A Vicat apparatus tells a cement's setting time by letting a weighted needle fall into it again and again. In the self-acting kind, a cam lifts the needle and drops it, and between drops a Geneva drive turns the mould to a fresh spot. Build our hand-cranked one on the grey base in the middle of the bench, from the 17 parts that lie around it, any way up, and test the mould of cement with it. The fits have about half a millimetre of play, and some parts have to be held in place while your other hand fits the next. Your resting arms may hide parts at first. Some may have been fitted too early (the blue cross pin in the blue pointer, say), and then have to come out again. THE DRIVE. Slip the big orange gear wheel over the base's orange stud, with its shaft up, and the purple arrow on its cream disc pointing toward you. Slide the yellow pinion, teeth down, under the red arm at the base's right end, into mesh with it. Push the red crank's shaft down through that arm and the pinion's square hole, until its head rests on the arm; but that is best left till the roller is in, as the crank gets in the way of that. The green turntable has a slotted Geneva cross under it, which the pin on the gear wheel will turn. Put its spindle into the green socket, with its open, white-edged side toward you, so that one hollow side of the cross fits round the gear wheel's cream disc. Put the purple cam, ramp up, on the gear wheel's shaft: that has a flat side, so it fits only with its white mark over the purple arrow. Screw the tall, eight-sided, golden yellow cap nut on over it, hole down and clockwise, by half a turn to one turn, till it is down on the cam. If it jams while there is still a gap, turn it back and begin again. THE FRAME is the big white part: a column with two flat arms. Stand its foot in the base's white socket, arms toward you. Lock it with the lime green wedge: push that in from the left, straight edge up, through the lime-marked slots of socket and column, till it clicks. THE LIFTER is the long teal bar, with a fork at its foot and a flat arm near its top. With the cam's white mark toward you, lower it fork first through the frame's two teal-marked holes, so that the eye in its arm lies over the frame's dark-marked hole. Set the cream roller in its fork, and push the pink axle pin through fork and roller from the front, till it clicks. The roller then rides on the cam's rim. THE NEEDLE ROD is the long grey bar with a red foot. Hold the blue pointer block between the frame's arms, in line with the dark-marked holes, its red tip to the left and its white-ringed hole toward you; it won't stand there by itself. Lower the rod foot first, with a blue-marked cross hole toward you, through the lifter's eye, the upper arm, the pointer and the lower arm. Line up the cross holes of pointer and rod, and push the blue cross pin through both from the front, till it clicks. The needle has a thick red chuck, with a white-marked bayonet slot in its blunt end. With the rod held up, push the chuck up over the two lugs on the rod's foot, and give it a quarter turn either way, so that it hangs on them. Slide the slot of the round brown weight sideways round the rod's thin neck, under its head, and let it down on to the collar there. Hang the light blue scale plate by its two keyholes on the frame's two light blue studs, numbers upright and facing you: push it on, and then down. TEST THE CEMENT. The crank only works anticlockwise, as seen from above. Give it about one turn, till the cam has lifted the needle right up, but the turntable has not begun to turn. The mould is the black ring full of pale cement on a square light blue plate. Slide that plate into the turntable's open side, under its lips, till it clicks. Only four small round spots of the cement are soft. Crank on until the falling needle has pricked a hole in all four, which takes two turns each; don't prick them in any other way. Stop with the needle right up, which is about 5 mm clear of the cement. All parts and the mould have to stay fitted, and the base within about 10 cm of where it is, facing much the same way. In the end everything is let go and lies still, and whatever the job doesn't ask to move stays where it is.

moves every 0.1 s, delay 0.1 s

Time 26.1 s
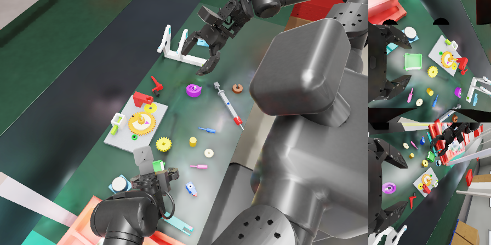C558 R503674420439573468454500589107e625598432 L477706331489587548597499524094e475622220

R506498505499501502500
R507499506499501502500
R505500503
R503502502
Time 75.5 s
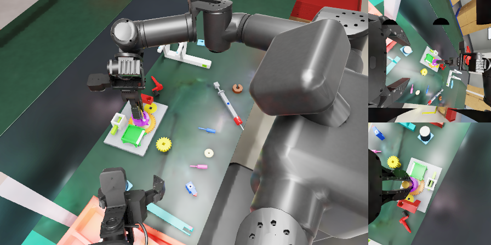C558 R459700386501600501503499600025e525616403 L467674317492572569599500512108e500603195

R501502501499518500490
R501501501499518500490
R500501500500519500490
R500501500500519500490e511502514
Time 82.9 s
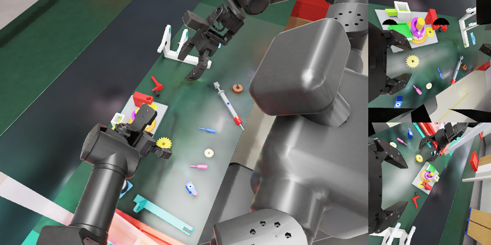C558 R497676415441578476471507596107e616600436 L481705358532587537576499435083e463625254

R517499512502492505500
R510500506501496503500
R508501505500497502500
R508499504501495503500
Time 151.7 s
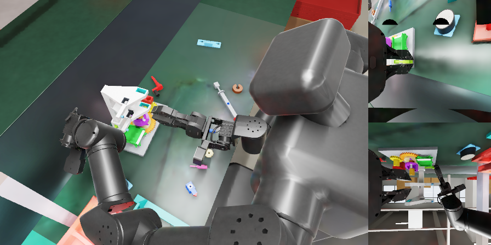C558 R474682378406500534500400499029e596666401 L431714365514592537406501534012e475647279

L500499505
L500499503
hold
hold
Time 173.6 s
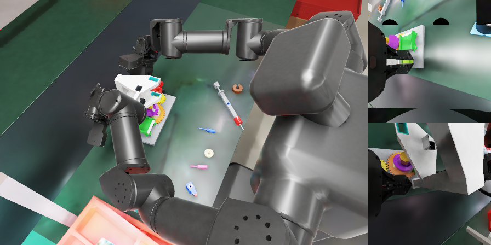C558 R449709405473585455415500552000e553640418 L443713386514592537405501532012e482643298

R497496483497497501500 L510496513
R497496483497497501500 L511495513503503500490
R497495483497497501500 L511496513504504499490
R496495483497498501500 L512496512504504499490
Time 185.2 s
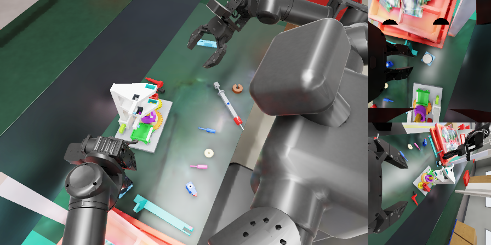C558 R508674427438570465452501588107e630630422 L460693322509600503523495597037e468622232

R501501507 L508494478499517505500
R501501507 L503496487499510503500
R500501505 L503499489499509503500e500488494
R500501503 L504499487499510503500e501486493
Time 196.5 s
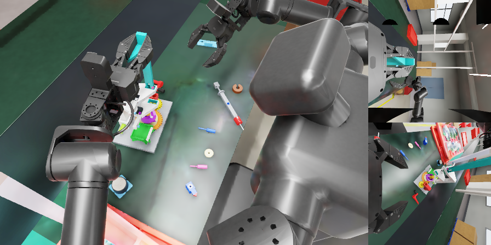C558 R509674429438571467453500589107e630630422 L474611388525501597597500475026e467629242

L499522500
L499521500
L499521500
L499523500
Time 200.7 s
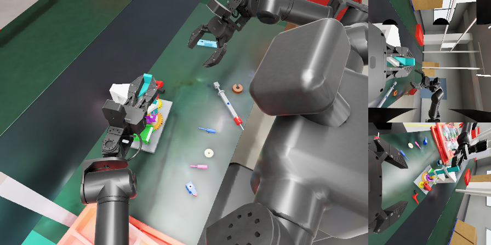C558 R509674429438571467453500589107e630630422 L474651388524502597597500476026e475645244

L499501500
L499502500e504507502
L499503501e505507502
L499501501
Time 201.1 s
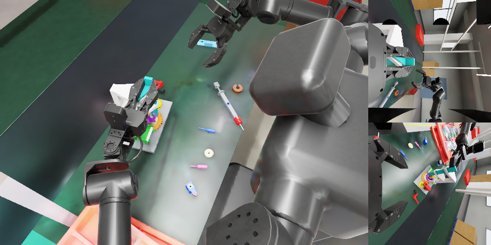C558 R509674429438571467453500589107e630630422 L474653388524502597597500476026e476647244

L499498500
L499498500
L499498500
L499498500
L499498500
L499498500
L499498500
L499498500
L499498500
L499498500
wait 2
L499499500501500500517
L500499500500500500517
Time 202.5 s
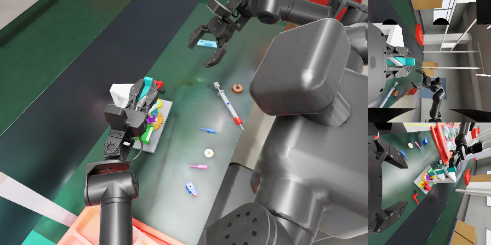C558 R509674429438571467453500589107e630630422 L473654388524501597597500476027e477648244

L500499500500500500515
L502495500501501500506
L502496501
L501497501
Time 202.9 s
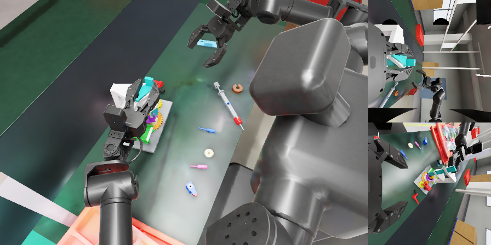C558 R509674429438571467453500589107e630630422 L473654388524502597597500476041e477648244

hold
hold
L499500494
L497500487
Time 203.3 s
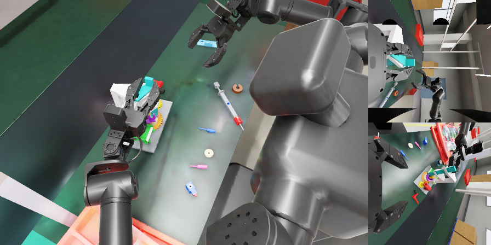C558 R509674429438571467453500589107e630630422 L473653388525501597597500475041e477647243

L494501476
L493500468
L492501467
L494501472
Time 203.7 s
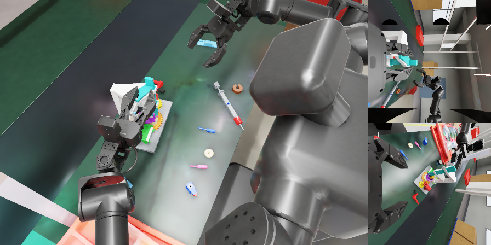C558 R509674429438571467453500589107e630630422 L471653378524501597597500476041e478645236

L496501478
L498501488
L498501490
L499500489
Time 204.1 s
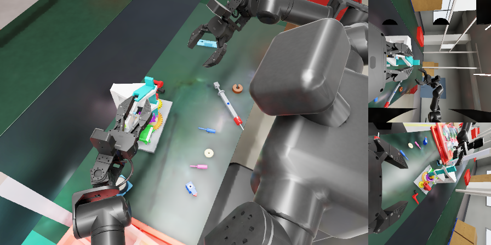C558 R509674429438571467453500589107e630630422 L469653370525501597597500475041e479642229

L497501489
L499501491
L499501492
L499501492
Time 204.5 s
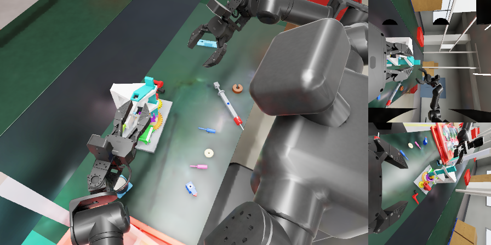C558 R509674429438571467453500589107e630630422 L468654366524501597597500476041e480641227

L499500492e505501494
L499501492e505501494
L499501495
L500501498
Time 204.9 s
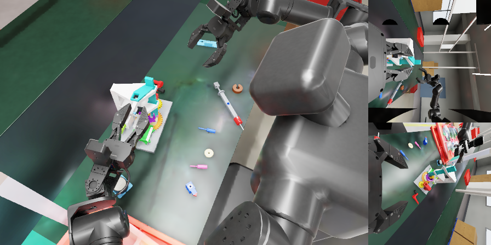C558 R509674429438571467453500589107e630630422 L467654363524501597597500476041e481641225

hold
hold
hold
L511502504496504506518
L522503508491508511518
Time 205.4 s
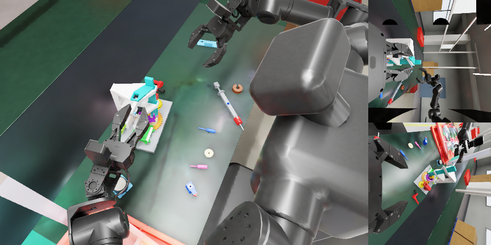C558 R509674429438571467453500589107e630630422 L469655364526505596596502474045e480640225

L526501509490510512514
L525501509491510513506
L524506507491510513500
L524507505490510512500
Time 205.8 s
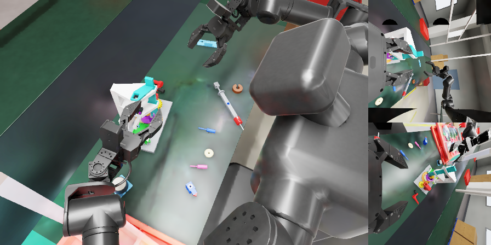C558 R509674429438571467453500589107e630630422 L479657367537524590590514459059e476636228

L522512502490509512500
L522514500491510513500
L522518497490510512500
L520518496490510512500
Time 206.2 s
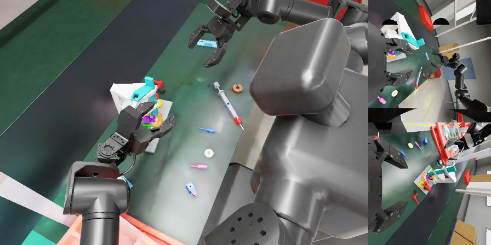C558 R509674429438571467453500589107e630630422 L488664367542544579580522445059e472633232

L520518495490510513500
L520518496490510513500
L521518496490510512500e493501518
L520519496490510512500e494501520
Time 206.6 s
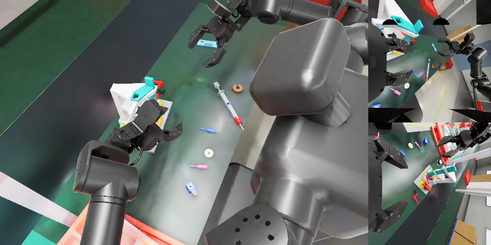C558 R509674429438571467453500589107e630630422 L495672364543564564567526430060e469631238

L521518496491510512500
L520519495490510512500
L521520495490510512500
L520519495490510513500
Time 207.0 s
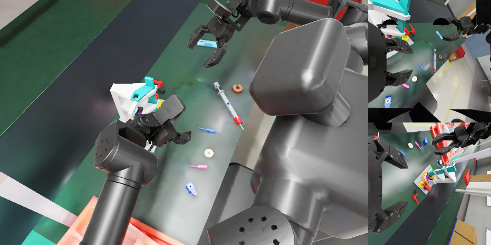C558 R509674429438571467453500589107e630630422 L503680363538579548551526418060e466630248

L520519494490510513500
L520519495490510513500
L520520495490510512500
L520520494490510512500
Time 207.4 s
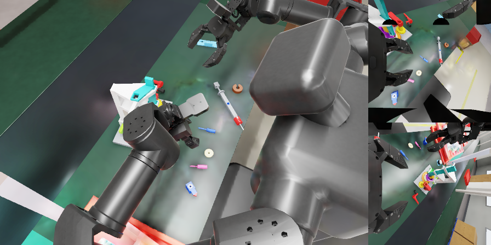C558 R509674429438571467453500589107e630630422 L510687361529590533537521410060e463628261

L518521494489510513500
L519521494489510513500
L517521494490510513500
L516521494490510513500
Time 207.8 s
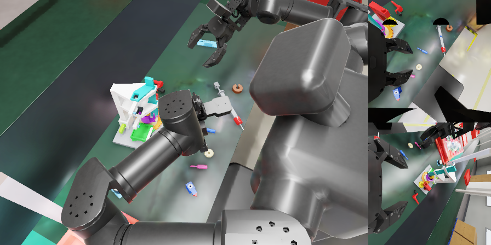C558 R509674429438571467453500589107e630630422 L519697358514598514518511402060e465623281

L514520495491508512500
L510517496492506510500
L507514497494505507500e513502525
L502512499497503504500e508508511
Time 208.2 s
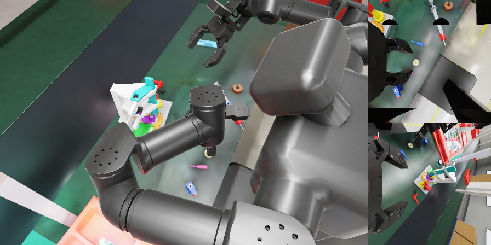C558 R509674429438571467453500589107e630630422 L524703357501600502507502400060e469621296

L501513498
L501511499
L501509500
L500508501
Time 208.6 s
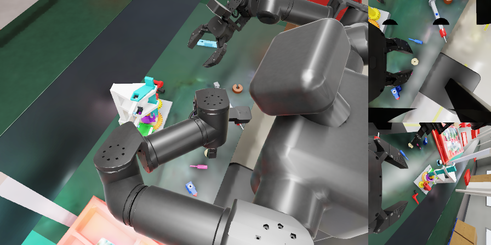C558 R509674429438571467453500589107e630630422 L525707356500600501506501400060e471623298

L500508501500500501500
L500508501
L500505500e503510499
L499502500e502508498
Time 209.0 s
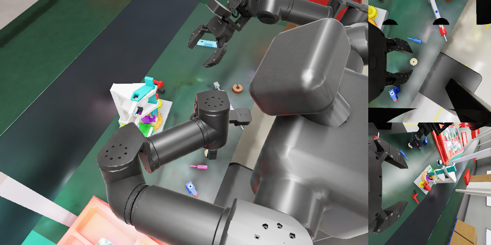C558 R509674429438571467453500589107e630630422 L525710356499600501506501400060e472625298

hold
hold
hold
L500508501499500501500
L501513501
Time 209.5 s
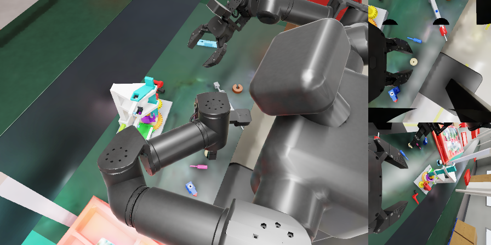C558 R509674429438571467453500589107e630630422 L525711356499600500507500400060e472627298

L502514500
L501511500
L500509500e502511496
L500508500e502512495
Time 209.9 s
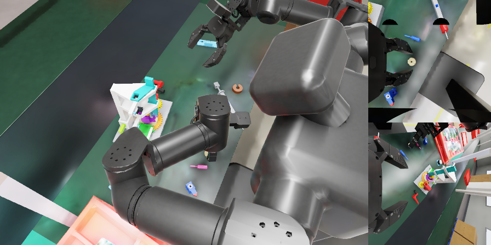C558 R509674429438571467453500589107e630630422 L525715357498600500506500400060e473629298

L501508498
L500508500
L499508500
L499505500
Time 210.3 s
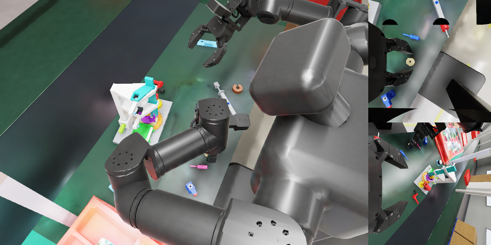C558 R509674429438571467453500589107e630630422 L526718356499600500506500400060e474632297

L500502500e501505497
Le500504497
hold
hold
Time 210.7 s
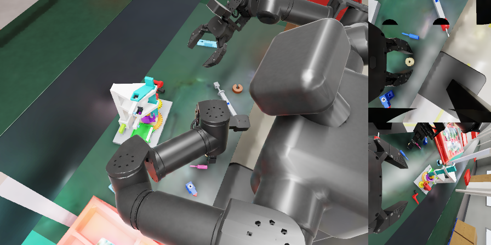C558 R509674429438571467453500589107e630630422 L526719356499600500506500400060e475634297

hold
L499500501500501500460
L499500501500501500460
L499500500500500500460
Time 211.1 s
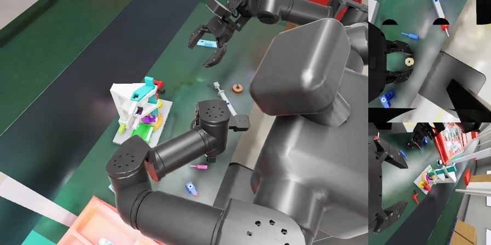C558 R509674429438571467453500589107e630630422 L526719356499600500505500400034e475633297

L500500500500500500467
L500500500500500500467
L500500500500500500467
L500490500
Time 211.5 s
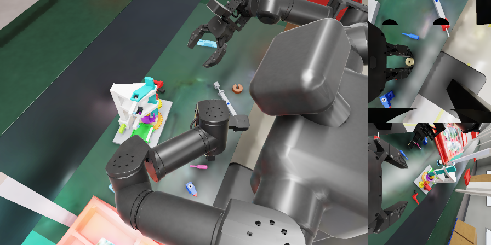C558 R509674429438571467453500589107e630630422 L525719356499600500506500400034e474633297

L500480500
L500474501
L500475501
L500485501
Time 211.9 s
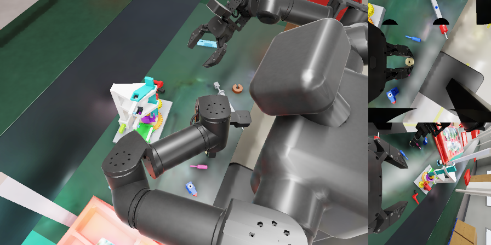C558 R509674429438571467453500589107e630630422 L525710356499600499506499400034e473630297

L500495501e500503497
Le500505497
L502500499
hold
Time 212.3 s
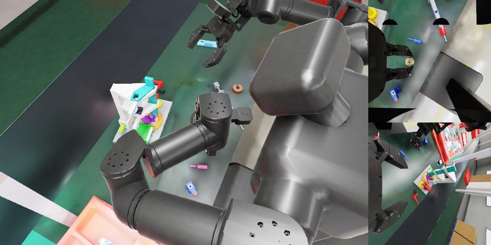C558 R509674429438571467453500589107e630630422 L525709356498600500506500400034e473630297

hold
hold
hold
L488491500507499497490
L476483500514498495490
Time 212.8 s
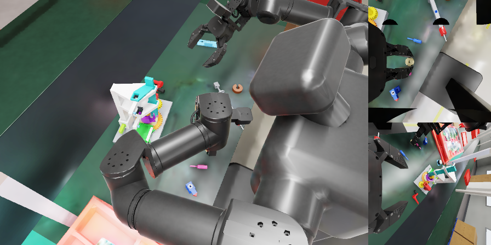C558 R509674429438571467453500589107e630630422 L524708356500600503506503400034e471630291

L470479499516497494490
L474478499516498494490
L473478499517498494490
L473478499517498494490
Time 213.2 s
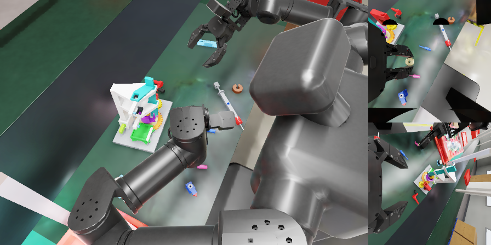C558 R509674429438571467453500589107e630630422 L511699357508596528510527404034e465629268

L472478499516497494490
L471478499516497494490
L471478499516497494490
L470478499516497494490
